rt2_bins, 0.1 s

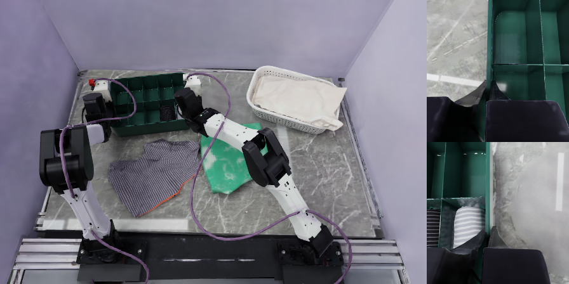R 529 86 68, 87 12 -49, 13 -99 -2, 3. L 498 386 62, 85 13 -50, 16 -99 2, 3. Camera -147 22 964, 50 -2 -87, 0 -100 3

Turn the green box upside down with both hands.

0 128 127 128 128 128 128 255 128 128 128 128 128 128 255
